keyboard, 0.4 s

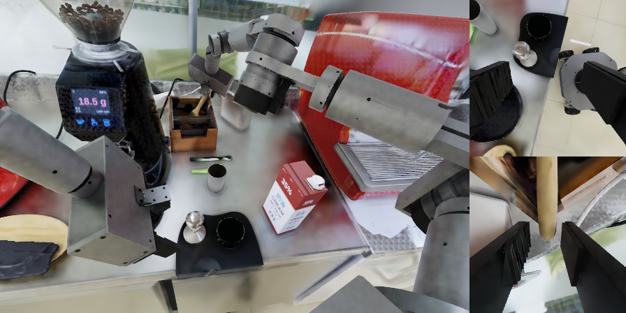R -38 441 773, -6 79 61, -91 -29 29, 32. L -70 368 181, 40 90 17, 38 0 -92, 72. Base. Head -30 48. Camera 574, 10 71 70, 99 -14 0

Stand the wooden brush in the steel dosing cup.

R> d1 f11 w7 x8
